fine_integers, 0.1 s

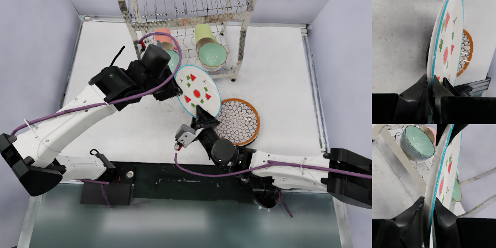R 210 -27 198, 83 56 -5, 39 -51 77, 10. L 257 35 244, 53 -40 -75, 15 -83 54, 6. Camera -38 -2 827, 30 1 -95, 4 -100 0
20978,-2656,19810,15943,14389,20173,965,25688,3492,24350,25114,3977,6624,558

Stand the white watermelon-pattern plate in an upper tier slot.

20787,-2537,19668,16038,14380,20538,0,25608,3447,24294,25171,3729,6685,0
